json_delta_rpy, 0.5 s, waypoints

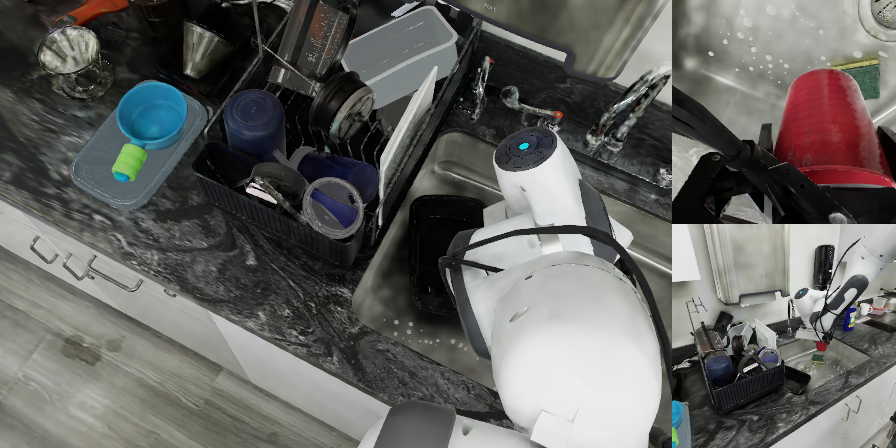R 628 -154 79, -1 -51 -86, 96 22 -15, 73. Camera 220 101 1000, 38 12 -92, 32 -95 0

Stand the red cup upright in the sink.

{"arm": {"position": {"x": -8.6, "y": -56.2, "z": -120.0}, "rotation": {"roll": -3.3, "pitch": -9.3, "yaw": -11.2}, "grip": 0.39}}
